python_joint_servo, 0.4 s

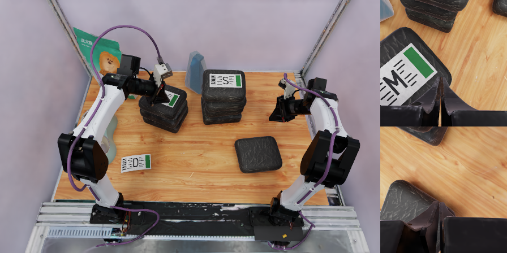R joints -17 99 79 -51 -43 -35, 370 -314 140, 43 58 -69, 53 -78 -33, 0. L joints -12 99 95 -47 45 35, 388 114 235, 28 -78 -56, -91 -40 10, 0. Camera -156 6 947, 51 2 -86, 2 -100 -1
right.servo_j([-0.293, 1.727, 1.383, -0.886, -0.748, -0.619])
right.gripper.move(0.000)
left.servo_j([-0.215, 1.734, 1.660, -0.828, 0.783, 0.612])
left.gripper.move(0.000)

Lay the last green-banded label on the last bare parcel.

right.servo_j([-0.456, 1.638, 1.224, -0.919, -0.801, -0.866])
left.servo_j([-0.134, 1.606, 1.504, -1.027, 0.854, 0.849])
